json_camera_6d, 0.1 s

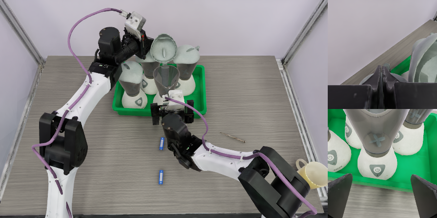R 25 -8 842, -8 -74 67, 100 -9 1, 89. L -41 -247 840, 69 -60 41, 73 58 -37, 0. Camera 850, 1 -50 -86
{"right": {"position": [0.025, -0.008, 0.842], "rotation": [-0.052, -0.668, -0.743, 0.995, -0.094, 0.015], "gripper": 0.089}, "left": {"position": [-0.041, -0.247, 0.840], "rotation": [0.019, -0.555, -0.832, 0.727, 0.578, -0.369], "gripper": 0.000}}

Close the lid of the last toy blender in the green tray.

{"right": {"position": [0.064, -0.009, 0.837], "rotation": [-0.091, -0.721, -0.687, 0.990, -0.138, 0.015], "gripper": 0.089}, "left": {"position": [-0.038, -0.231, 0.807], "rotation": [0.012, -0.526, -0.850, 0.727, 0.588, -0.354], "gripper": 0.000}}
